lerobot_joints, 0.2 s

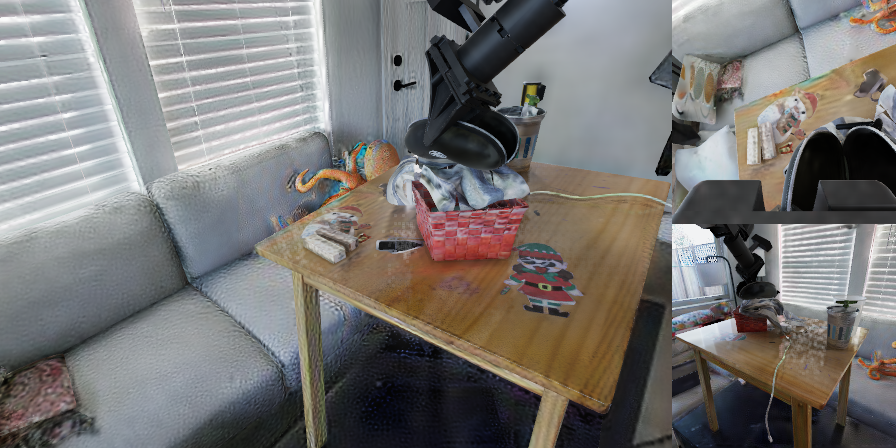R joints 17 111 101 -33 -4 27, 485 178 168, 67 27 -69, 0 -93 -37, 8. Camera 143 600 328, 72 -52 -47, -61 -79 -7
{"j1.pos": 16.6, "j2.pos": 111.3, "j3.pos": 100.6, "j4.pos": -33.0, "j5.pos": -3.9, "j6.pos": 26.9, "grip.pos": 11}

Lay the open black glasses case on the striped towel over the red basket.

{"j1.pos": 17.1, "j2.pos": 109.0, "j3.pos": 97.4, "j4.pos": -29.7, "j5.pos": -2.6, "j6.pos": 28.3, "grip.pos": 0}
